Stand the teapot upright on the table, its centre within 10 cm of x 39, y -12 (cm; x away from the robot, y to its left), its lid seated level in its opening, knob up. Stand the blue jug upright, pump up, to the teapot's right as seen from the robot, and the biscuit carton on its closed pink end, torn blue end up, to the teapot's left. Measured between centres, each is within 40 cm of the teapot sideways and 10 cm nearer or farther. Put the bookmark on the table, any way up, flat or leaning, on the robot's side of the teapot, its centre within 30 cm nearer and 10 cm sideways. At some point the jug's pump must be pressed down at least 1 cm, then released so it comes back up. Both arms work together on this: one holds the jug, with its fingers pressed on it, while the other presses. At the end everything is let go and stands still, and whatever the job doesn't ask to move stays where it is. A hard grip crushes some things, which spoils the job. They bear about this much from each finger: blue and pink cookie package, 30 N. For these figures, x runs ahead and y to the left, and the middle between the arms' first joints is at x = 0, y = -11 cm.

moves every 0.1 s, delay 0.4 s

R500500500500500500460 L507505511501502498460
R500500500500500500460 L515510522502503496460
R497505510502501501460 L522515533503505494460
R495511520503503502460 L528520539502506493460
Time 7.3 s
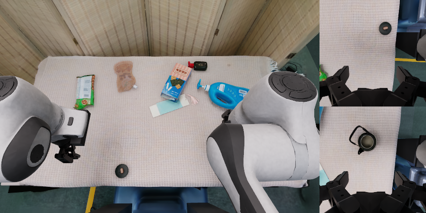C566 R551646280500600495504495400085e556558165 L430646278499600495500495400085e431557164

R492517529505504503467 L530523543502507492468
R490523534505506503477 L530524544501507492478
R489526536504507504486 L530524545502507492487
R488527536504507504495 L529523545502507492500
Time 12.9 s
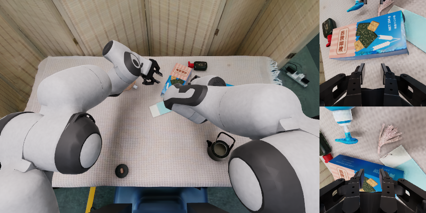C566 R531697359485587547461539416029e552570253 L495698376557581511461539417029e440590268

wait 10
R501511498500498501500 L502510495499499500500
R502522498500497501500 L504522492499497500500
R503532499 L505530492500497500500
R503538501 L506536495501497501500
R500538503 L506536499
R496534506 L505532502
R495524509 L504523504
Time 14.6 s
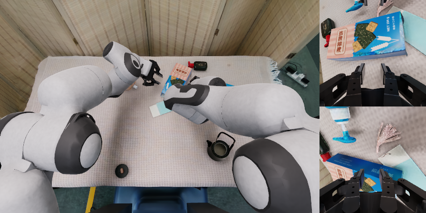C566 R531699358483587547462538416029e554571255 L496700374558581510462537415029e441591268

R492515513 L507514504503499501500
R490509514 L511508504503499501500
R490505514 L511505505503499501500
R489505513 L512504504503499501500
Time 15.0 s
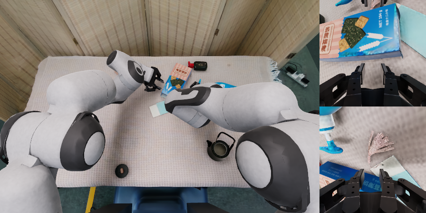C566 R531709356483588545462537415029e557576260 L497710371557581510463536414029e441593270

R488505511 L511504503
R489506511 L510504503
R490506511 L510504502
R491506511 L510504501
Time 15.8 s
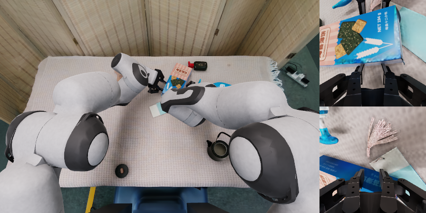C566 R527709359483587547464538415029e555578262 L501710371557581510462537415029e443594270

R493506507 L507504500
R492506507 L506503499
R492506506 L505503499
R492505505 L504502498
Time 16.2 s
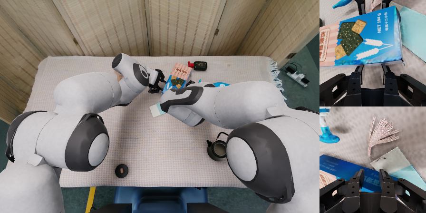C566 R527709360483587547464539415029e554578262 L502710371557582512463538415029e443594270

R492505504 L504502498
R492504504 L504502497
R492504504 L504502497
R492490504496498501500 L504489497495500500500
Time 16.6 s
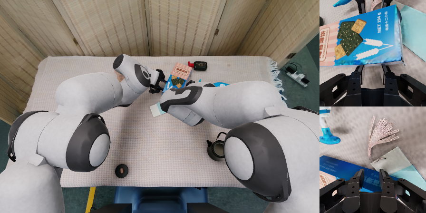C566 R527709360484587547463539416029e553578262 L502710372556582513464539415029e444594270

R492477504492497502500 L504476496492499501500
R489460502487496503500 L501461494487499502500
R486444499484496504500 L498447491483499503500
R478436492482495505500 L490441485480499504500
R472436485480495505500 L484441478478499504500
R467446478479495505500 L478451470477498505500
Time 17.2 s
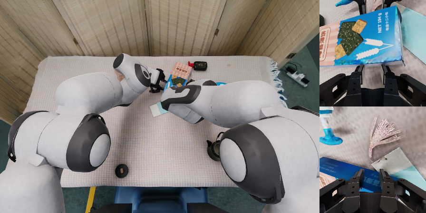C566 R528708361483589542464534413029e550576259 L503708371556582511467535412029e444593269

R463457474479495504500 L475460465477498505500
R461466471479495504500 L473468462477498505500
R461471471479495503500 L472470461477498505500
R460472471478495503500 L471470461477497505500
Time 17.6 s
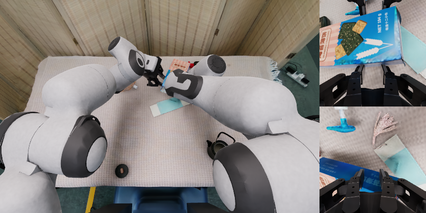C566 R523690359476595521468513406029e546568251 L497692368554584496470514406029e443587266

R460472472478494503500 L471468462477497505500
R460473472478494503500 L471467463477497505500
R460475473478494503500 L471467464478496505500
R459478473478494503500 L470468464478496505500
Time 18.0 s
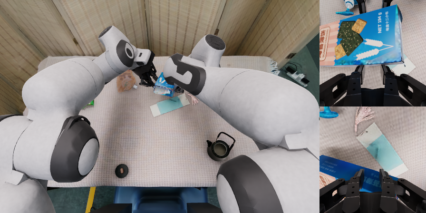C566 R515682352472596503471495404029e546565247 L489686360551584482473495404029e440583264

R458482474477494503500 L469469465478495505500
R458486474477494503500 L468470466477495505500
R457488474476494503500 L467471467477495505500
R456490473476494504500 L467472468477495505500
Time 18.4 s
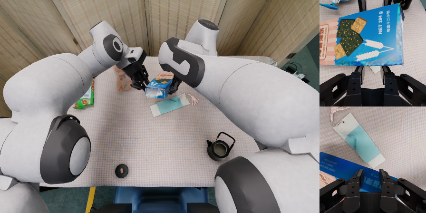C566 R507673344469593482477474406029e545566248 L480680349550580466477474406029e437581262

R455491473475495504500 L466473469477495506500
R454493473475495505500 L465475469477495506500
R453493474474496506500 L465477470477494506500
R453495474474496506500 L465480470476494506500
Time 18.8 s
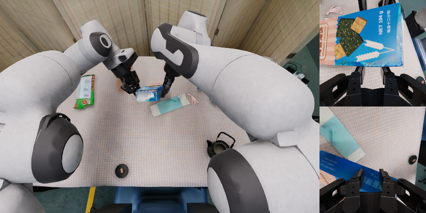C566 R497668336469586460484454413029e543570253 L471675339549572450483452414029e434580262

R452496475474496506500 L465483470476494505500
R452497476474496506500 L466487469476495505500
R452498477475496506500 L466490469476495505500
R455500479476496506500 L468493471477496505500
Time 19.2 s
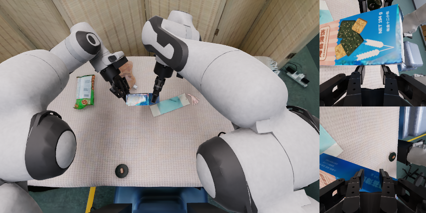C566 R488667327470574440490435425029e540578260 L460670329549561438490434426029e430580262

R457501482478497506500 L471495473478496505500
R467499490485499505500 L481495482484498503500
R471501493487499504500 L485498485487499503500
R473502494489500504500 L488500486488499503500
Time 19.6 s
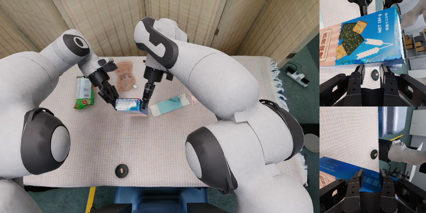C566 R478667319471556422496418442029e537588267 L450669319551548429497418442029e426582263

R476500496491501503500 L491498489490500502500
R477503497492501503500 L492501490491500502500
R479504498494501503500 L493503492492500501500
R480502499495502503500 L495502493493501501500
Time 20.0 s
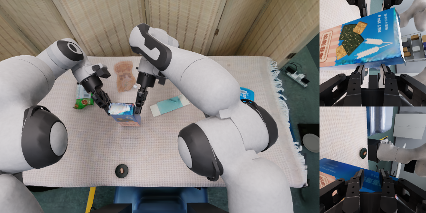C566 R472670314473544414500411454029e534598272 L444670314553540425501412453029e423584265

R482502500496502503500 L496501494494501501500
R483501501496502502500 L497501495495501500500
R483501502497502502500 L497500496496501500500
R483501502497503502500 L497501497496501500500
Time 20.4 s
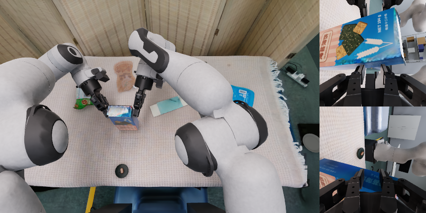C566 R470673313474540412501409459029e533603273 L442673313553537424502409458029e422586266

R483502502498503502500 L497502497497501500500
R484502502498503502500 L498502498497501500500
R484502502498503502500 L498501498497501500500
R484502502498503502500 L498501498497501500500
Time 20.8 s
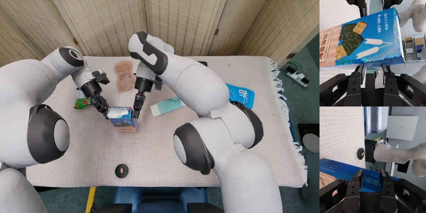C566 R470675312474538411502408460029e533605274 L442675312553536423503409459029e422588267

R484502502499503502500 L498501498497501500500
R484502502499503502500 L498500498
R484502502499503502500 L498500498
R484502502499503502500 L498500498
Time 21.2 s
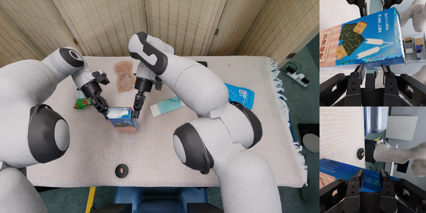C566 R470675313474538411502408461029e533606274 L442676312553535423503409460029e422588267

R484502502499503502500 L498500498
R484502502499503502500 L498500498
R497502503499503502500 L484500498
R510502504499503502500 L470499497
R524503506501502502500 L457499492499503500500
R537505508503501502500 L445498486501506499500
R543509513510498501500 L445495475506512497500
R546513516517495500500 L451491465510516494500
R541513517522492499500 L462489457513520493500
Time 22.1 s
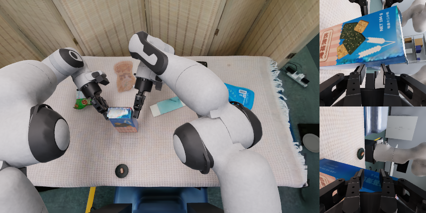C566 R470676313474537411502408461029e534606275 L440677311553535423502408460029e421588267

R536511516525490499500 L471488452516521493500
R534510515526489498500 L478488451518522493500
R534511514527488497500 L482489449518522493500
R535512514527488497500 L484491449519522493500
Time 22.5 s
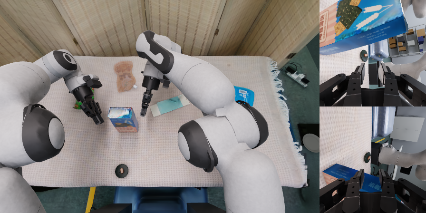C566 R479680319475547415504413451029e536603274 L429678306546538420492412453029e419586265

R537513513526488497500 L485494450519522493500
R538513512526488497500 L487496452519522493500
R539513511526488497500 L489498453519523493500
R539513511526487497500 L492500455519523493500
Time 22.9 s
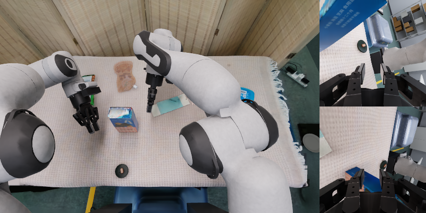C566 R485684326482568428509429430029e536595271 L426678296534549420474423442029e422575257

R539512510525487497500 L494501457519523493500
R539511509525487497500 L496503460519523493500
R539511509525488497500 L497504462519523493500
R537509507524489497500 L500506464519523494500
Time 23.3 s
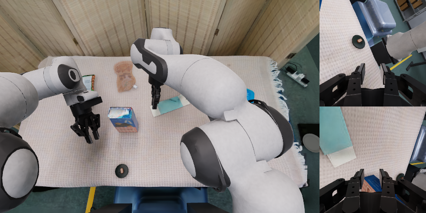C566 R491690333489584447516449415029e536586265 L427680286522561424455437436029e425565245

R536508505523489497500 L502507466519523494500
R533506503520490497500 L504508468519523494500
R531505502518490497500 L505509470519523493500
R528504501515491497500 L507511473519523493500
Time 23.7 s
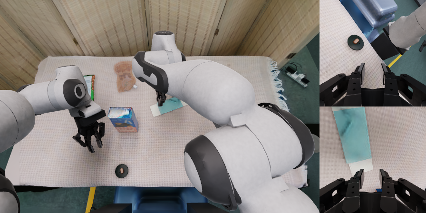C566 R497695340494595469524471407029e536579260 L430683278514573432437454438029e428557232

R526503501514492497500 L510512475519522493500
R524502500512493497500 L513513477519522493500
R522501499511494497500 L516513479518521493500
R519499496508495497500 L517512482517519492500
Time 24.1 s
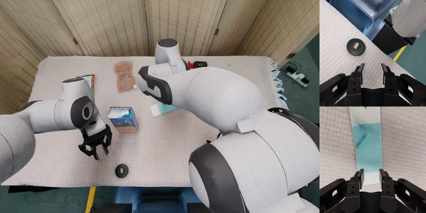C566 R503698344497599488531490406029e538574255 L437688271506584446419472448029e431552218

R516497494505496498500 L516511485515516493500
R514496493503496498500 L509506489511511495500
R513496494502497498500 L507505491509509495500
R513496494502497498500 L506504493508508496500
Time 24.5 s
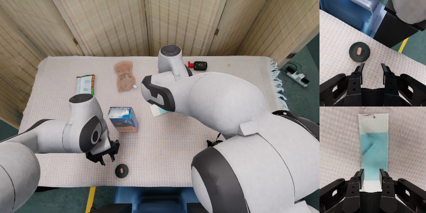C566 R505700346498600497534498406029e538572254 L443693267502591459409484461029e432551210

R513496495502497498500 L506504494507507496500
R512497495501498498500 L505504494506507497500
R508497496 L505503495505506497500
R504498497 L504503496505506497500
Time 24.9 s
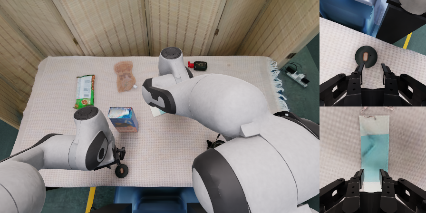C566 R506699346498600498535499406029e538572253 L447696265503595468405492469029e433550205

L502501497504504497500
L502501496504504497500
R499501501 L502501496504504497500
R499502502 L502501497504504498500
